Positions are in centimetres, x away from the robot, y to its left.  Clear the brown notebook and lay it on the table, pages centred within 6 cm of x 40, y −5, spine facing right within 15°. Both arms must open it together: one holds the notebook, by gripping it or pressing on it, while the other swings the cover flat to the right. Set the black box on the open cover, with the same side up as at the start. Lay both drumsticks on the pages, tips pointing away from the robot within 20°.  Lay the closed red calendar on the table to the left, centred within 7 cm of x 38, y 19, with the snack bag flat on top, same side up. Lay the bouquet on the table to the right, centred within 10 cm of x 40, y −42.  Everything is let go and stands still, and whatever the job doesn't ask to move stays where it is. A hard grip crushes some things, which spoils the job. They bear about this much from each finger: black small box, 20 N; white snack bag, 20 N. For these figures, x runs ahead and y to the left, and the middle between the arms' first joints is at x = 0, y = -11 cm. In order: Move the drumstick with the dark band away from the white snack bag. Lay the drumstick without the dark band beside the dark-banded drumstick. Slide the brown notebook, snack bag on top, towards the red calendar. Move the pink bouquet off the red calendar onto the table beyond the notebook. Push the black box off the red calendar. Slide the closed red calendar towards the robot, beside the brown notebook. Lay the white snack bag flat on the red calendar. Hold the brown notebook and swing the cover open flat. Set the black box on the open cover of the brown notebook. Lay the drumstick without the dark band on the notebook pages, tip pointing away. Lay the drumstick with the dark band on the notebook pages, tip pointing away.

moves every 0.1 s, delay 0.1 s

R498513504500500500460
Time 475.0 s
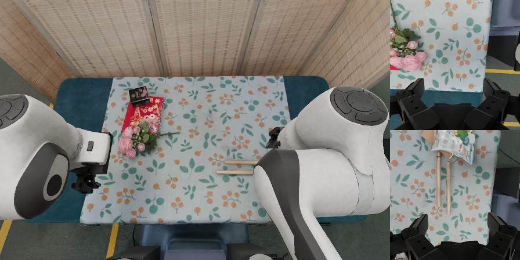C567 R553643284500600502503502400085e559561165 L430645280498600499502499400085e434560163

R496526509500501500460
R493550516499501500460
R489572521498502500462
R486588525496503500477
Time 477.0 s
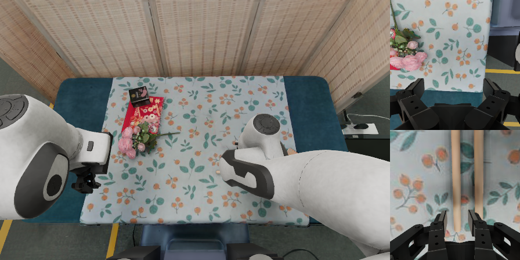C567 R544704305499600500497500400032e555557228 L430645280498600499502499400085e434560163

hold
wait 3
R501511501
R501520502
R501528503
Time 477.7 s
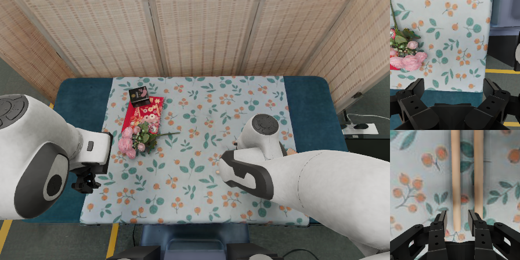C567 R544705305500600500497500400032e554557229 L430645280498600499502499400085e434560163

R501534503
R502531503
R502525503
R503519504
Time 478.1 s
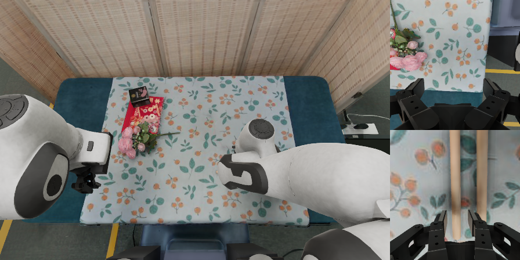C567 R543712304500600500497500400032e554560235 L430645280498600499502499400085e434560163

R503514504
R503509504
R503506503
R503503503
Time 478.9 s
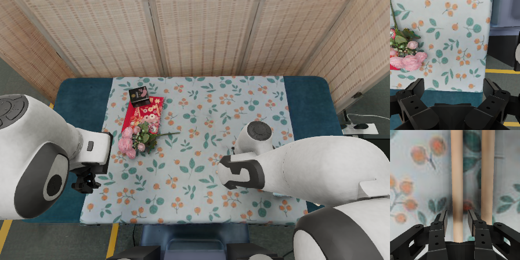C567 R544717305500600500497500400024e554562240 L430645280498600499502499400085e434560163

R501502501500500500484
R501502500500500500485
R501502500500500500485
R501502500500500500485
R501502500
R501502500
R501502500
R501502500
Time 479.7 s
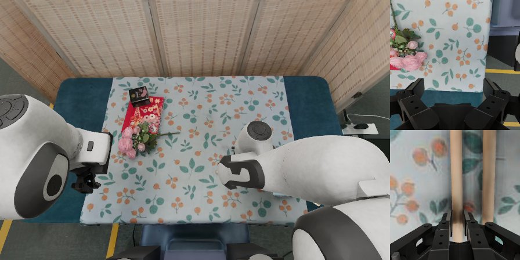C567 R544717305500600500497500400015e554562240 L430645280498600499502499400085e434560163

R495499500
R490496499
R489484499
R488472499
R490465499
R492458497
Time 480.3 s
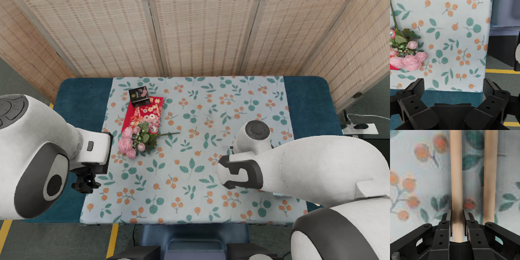C567 R542716306500600500498500400015e553562239 L430645280498600499502499400085e434560163

R494462496
R494469493
R494478492
R494484490
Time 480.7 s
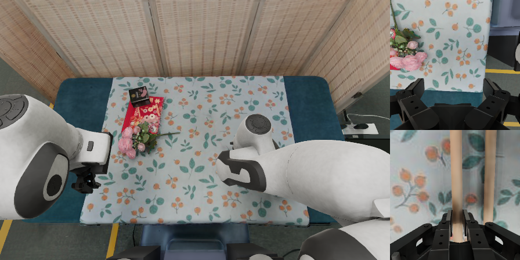C567 R542709308501600501498501400015e553560235 L430645280498600499502499400085e434560163

R494487489
R494487489
R495487491
R497487494
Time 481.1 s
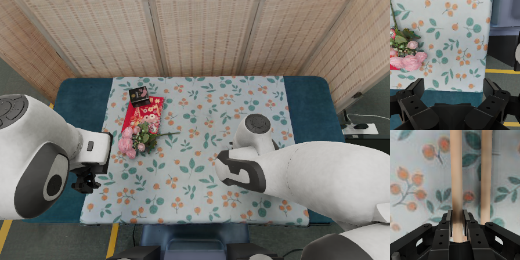C567 R541709306500600499498499400015e553559233 L430645280498600499502499400085e434560163

R500490497
R502494499
R502498500
R502502501
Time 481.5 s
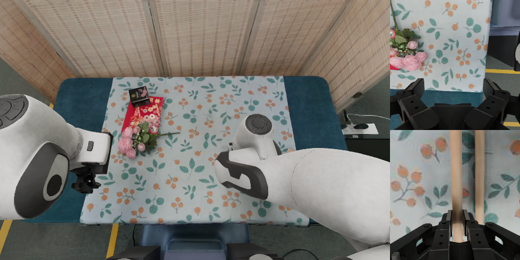C567 R540705305500600500497500400015e553557229 L430645280498600499502499400085e434560163

R501504502
R501504502
R501504503
R501504503
R500504502
R500504502
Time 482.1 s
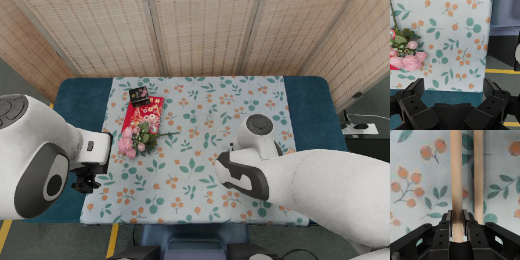C567 R541705305500600500497500400015e554557229 L430645280498600499502499400085e434560163

R499503503
R499502503
R499501504
R499500504
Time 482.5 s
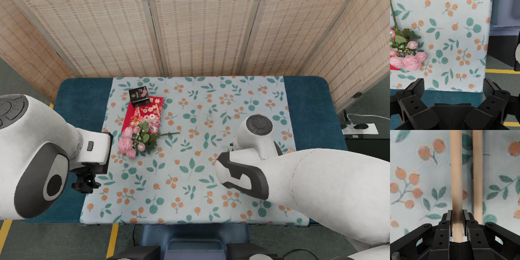C567 R541706304500600499497499400015e554557229 L430645280498600499502499400085e434560163

R499500503
R500500502
hold
hold
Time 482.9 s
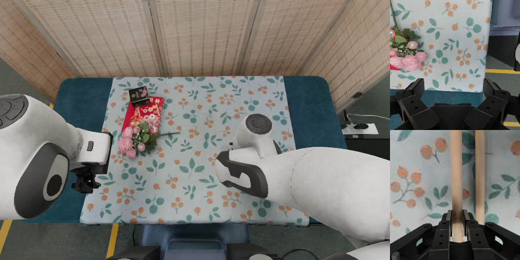C567 R540706305500600500497500400015e553558230 L430645280498600499502499400085e434560163

hold
R496500511
R492499523500498500490
R484499544500496500490
R477500560499495500490
R472501574498493499490
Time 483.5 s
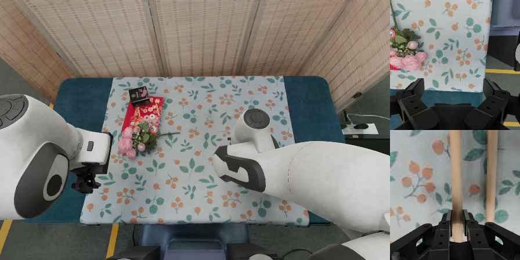C567 R538705312499600502498502400015e553559233 L430645280498600499502499400085e434560163

R469503583498492499490
R468505588498491498490
R468505589498491498490
R468505588498492498490
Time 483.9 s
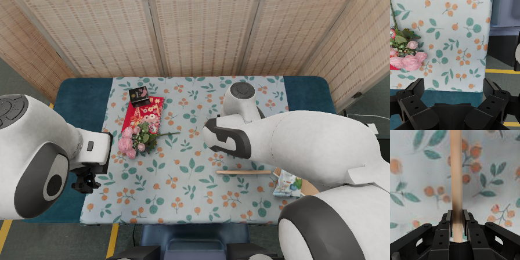C567 R527704338498600502504502400015e550569248 L430645280498600499502499400085e434560163

R469505588498492498490
R475513572498492497490
R481521557498493497490
R489525535498495497490
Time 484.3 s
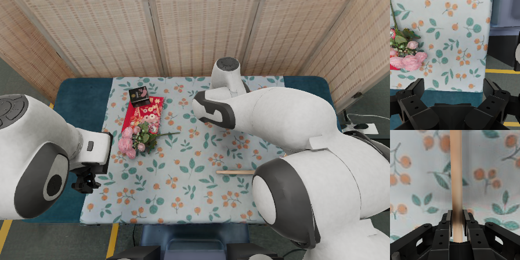C567 R520706358497600501509501400015e548579261 L430645280498600499502499400085e434560163

R494524518499496497490
R498518508499496497490
R500510504500496497490
R500504503501497497490
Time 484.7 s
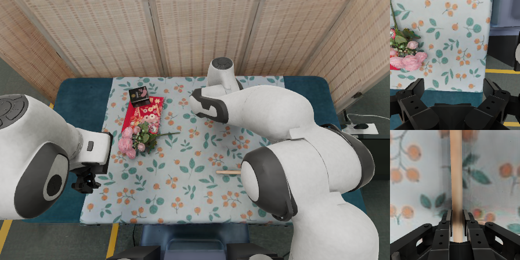C567 R518715364497600499510499401015e546589268 L430645280498600499502499400085e434560163

R500501504501497497490
R500499504501497497490
R500499504501497497490
R500499504501497497523
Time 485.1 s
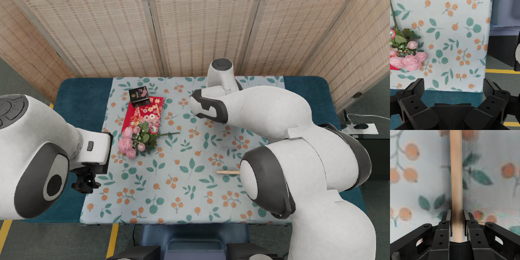C567 R518716364497600499511499401015e546590269 L430645280498600499502499400085e434560163

R500499503501497497523
R500499503501497497523
R500498503501498497516
R500497502
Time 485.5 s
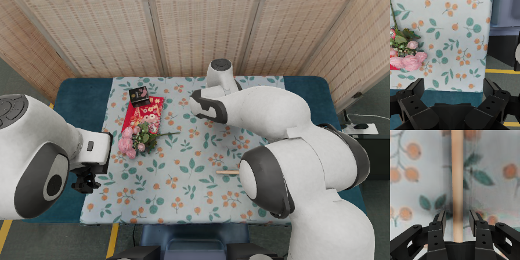C567 R518717365499600499513499401038e546590269 L430645280498600499502499400085e434560163

R500497501
R501498500
R502499499
R502499498
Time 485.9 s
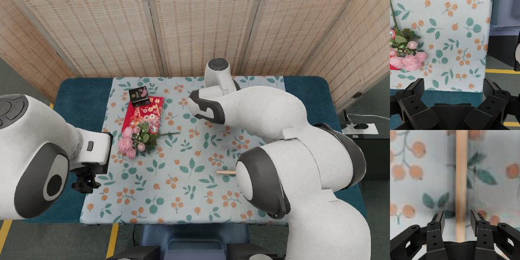C567 R517716365500600500514500401038e544591269 L430645280498600499502499400085e434560163

R502499498
R501499498
R500499498
R500499498
R500499498
R500499498
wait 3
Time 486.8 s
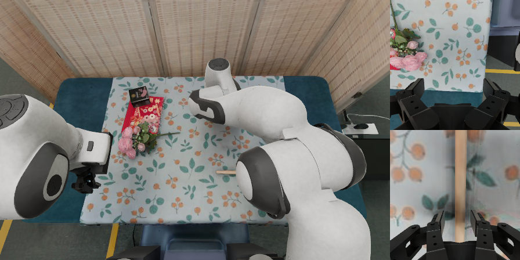C567 R518716365500600500513500401038e544590269 L430645280498600499502499400085e434560163

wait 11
R501488499
R501476498
R509473479500501500510
R517475460500502500510
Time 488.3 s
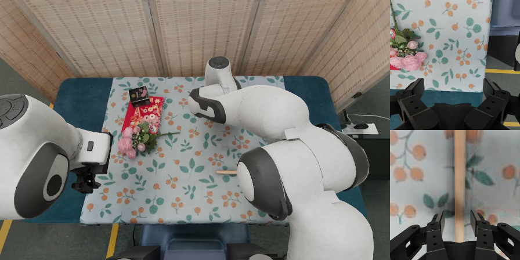C567 R518713365500600500513500401039e545588267 L430645280498600499502499400085e434560163

R526483437500503500509
R532489424501504501500
R534493417501504501500
R535494414502505501500
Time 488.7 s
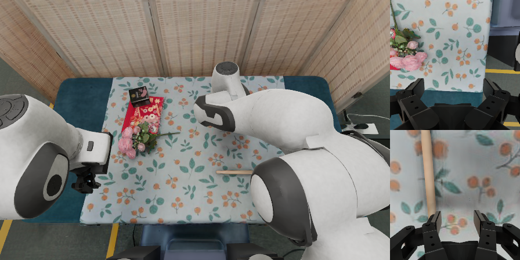C567 R525709350501600498511498401048e548577258 L430645280498600499502499400085e434560163

R534493415502505501500
R533492417502505502500
R533491419502505502500
R533490421503505502500
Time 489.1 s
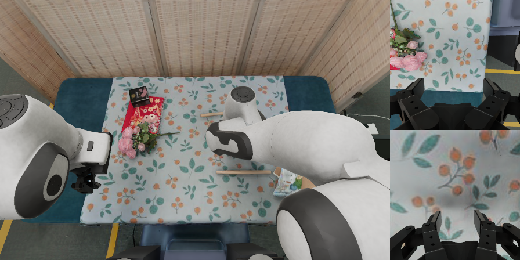C567 R537708322502600497506497400048e552564243 L430645280498600499502499400085e434560163

R532490425503505502500
R531490429503504502500
R526490444504503502500
R521491459504503502500
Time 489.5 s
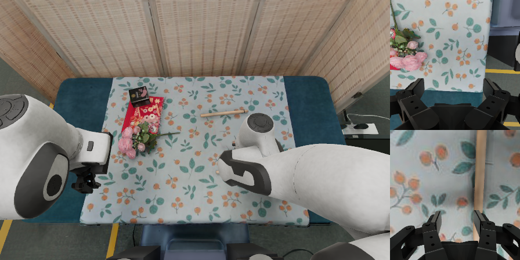C567 R545707302502600496502496400048e555558230 L430645280498600499502499400085e434560163

R513492479504502502500
R506493494504501502500
R503495504503500503500
R501496508503500503500
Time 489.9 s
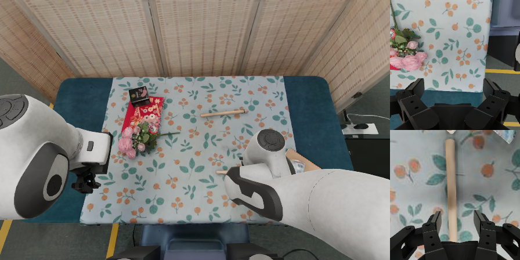C567 R549706292502600497500497400048e555555221 L430645280498600499502499400085e434560163

R501497509503500502500
R501498509503500502500
R501498507
R501499505
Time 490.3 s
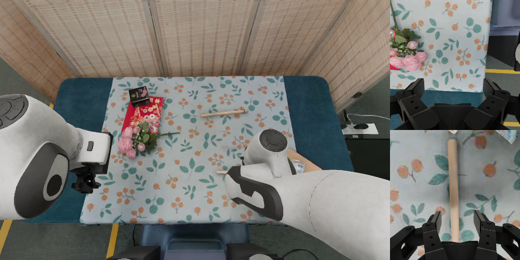C567 R549705293500600500500500400048e556555221 L430645280498600499502499400085e434560163

R500499503
R498500502
R497500501
R497500501
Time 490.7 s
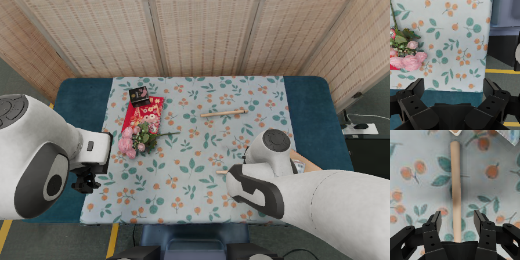C567 R550705294500600500500500400048e556555221 L430645281498600499502499400085e434560163

R498500501
hold
hold
hold
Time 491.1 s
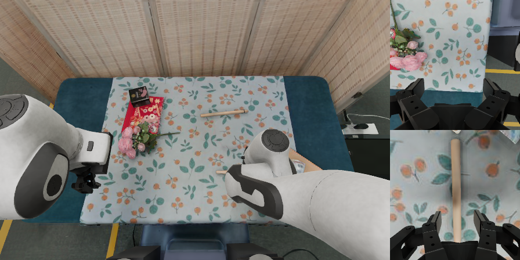C567 R549705294500600500500500400048e556555221 L430645281498600499502499400085e434560163

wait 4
R501510499
R502519500
R502527500
R502533499
R502532499
R501528499
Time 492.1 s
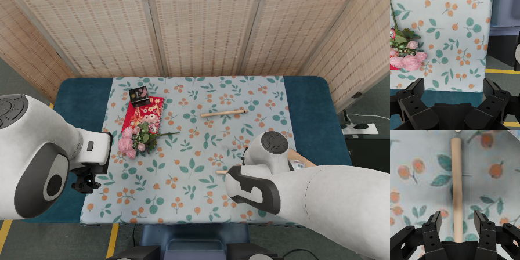C567 R550711294499600501500501400048e556556227 L430645281498600499502499400085e434560163

R501523501
R500518503
R500513504
R500509503
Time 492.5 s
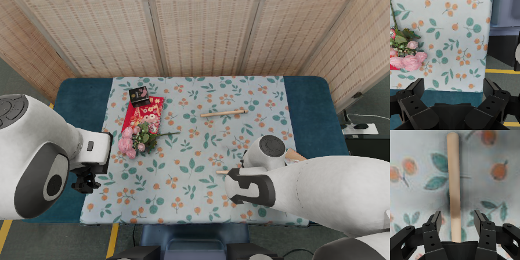C567 R550715293499600500499500400048e555558232 L430645281498600499502499400085e434560163

R500507503
R500506502
R500506502500498499460
R500506502500498499460
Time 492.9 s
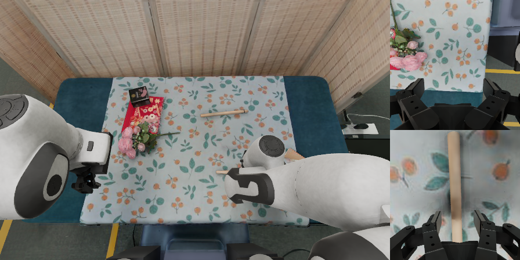C567 R550716293499600500499500400048e555559233 L430645281498600499502499400085e434560163

R500505502500499499460
R499504501500500500468
R499503501500500500482
R499503500500500500484
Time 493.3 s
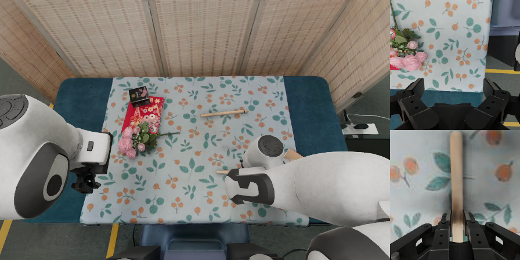C567 R550716294500600500501500400016e555559234 L430645281498600499502499400085e434560163

R500503500499500500484
R500503499499501500484
R500503499
R500503499
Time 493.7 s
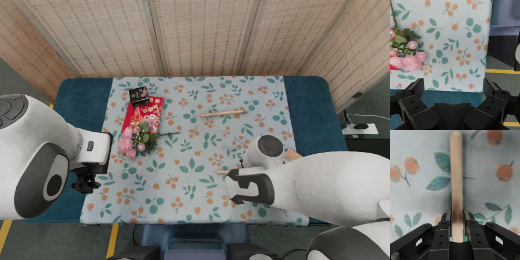C567 R550716294500600501501501400016e555559234 L430645281498600499502499400085e434560163

R500503499
R500503499
R500490498
R500478498
R500468498
R500458498
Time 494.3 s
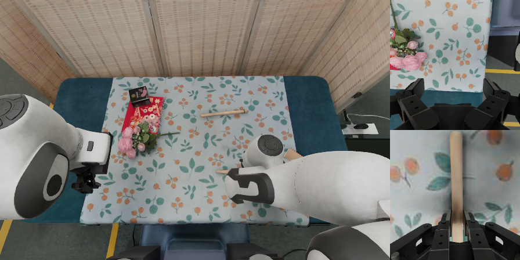C567 R550716295500600499500499400016e555559233 L430645281498600499502499400085e434560163

R499460498
R499467496
R499476493
R499483491
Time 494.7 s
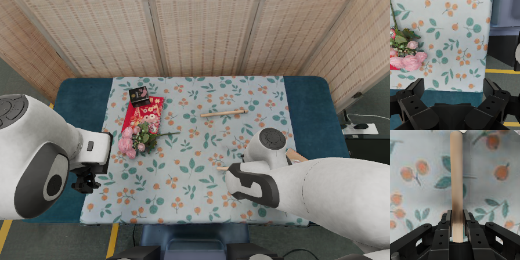C567 R550710296501600500500500400016e556557228 L430645281498600499502499400085e434560163

R498487490
R498487489
R499487492
R500487495
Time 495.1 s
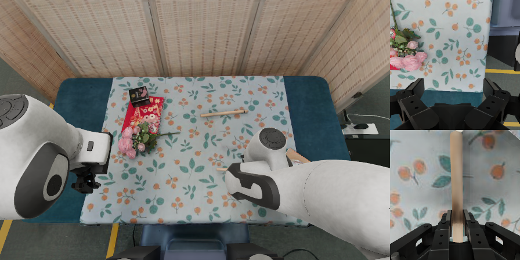C567 R550709295501600498500498400016e556556226 L430645281498600499502499400085e434560163

R501488499
R502492502
R502496502
R502500502
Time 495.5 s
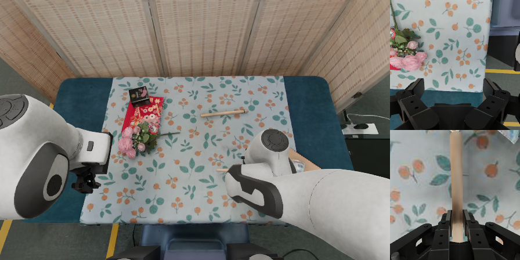C567 R549705293500600500500500400016e556555221 L430645281498600499502499400085e434560163

R501503502
R500504502
R500504502
R499504502
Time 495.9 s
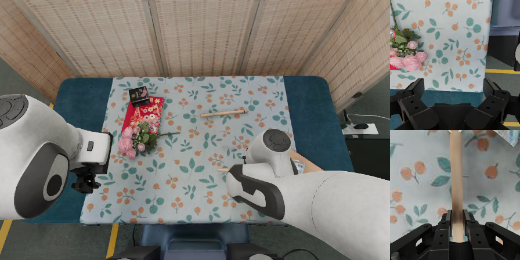C567 R550705293500600500500500400016e556555221 L430645281498600499502499400085e434560163

R499504502
R500504502
R500504502
R500503502
R500502503
R500501504
R500500504
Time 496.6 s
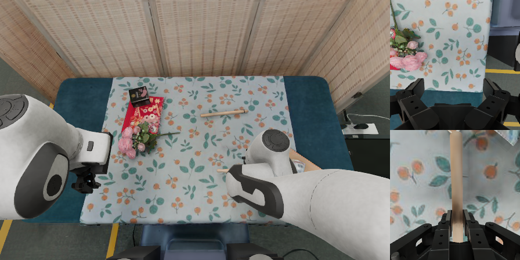C567 R550706293500600499500499400016e556555222 L430645281498600499502499400085e434560163

R500499503
hold
hold
hold
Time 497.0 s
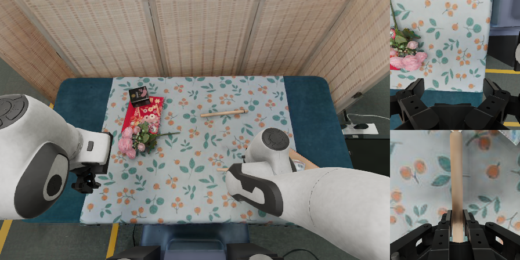C567 R550706294500600499500499400016e556555222 L430645281498600499502499400085e434560163

hold
R500489501
R500477502501499500490
R494473522501498500490
R488471539500496500490
R481476559500495500490
R475485573499495500490
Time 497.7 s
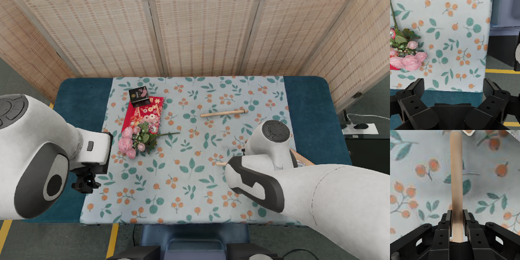C567 R548699304500600502502502400016e555556223 L430645281498600499502499400085e434560163

R472496581498495500490
R471505584497494499490
R471511586496494499490
R472511588496494498490
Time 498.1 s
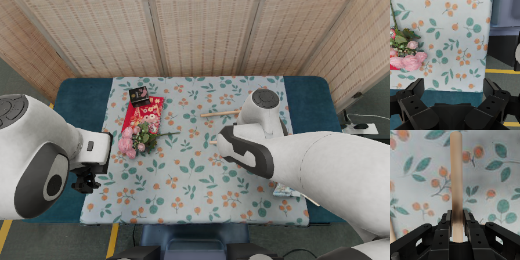C567 R541696324498600503506503400016e554559233 L430645281498600499502499400085e434560163

R475519583497494498490
R478526578498494497490
R485536553498495497490
R492543531498496497490
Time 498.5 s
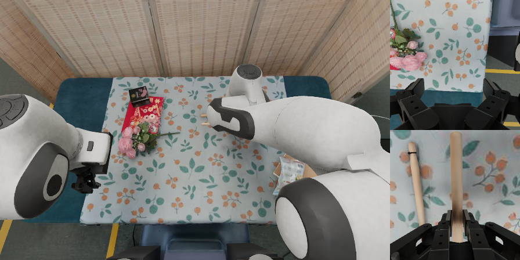C567 R533701347497600502510502401016e552570251 L430645281498600499502499400085e434560163

R497537513498497497490
R500527506499497497490
R500514505501498497490
R501506505501498496490
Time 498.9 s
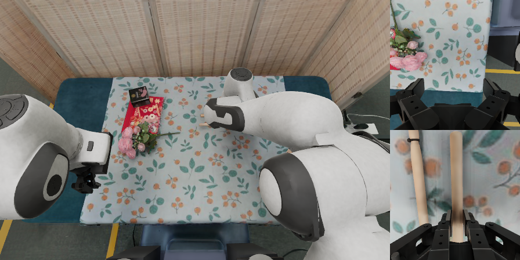C567 R532715351497600498511499401016e551579261 L430645281498600499502499400085e434560163

R501502505502498496490
R501502505502498496490
R501501504501498497490
R501501503501499497490
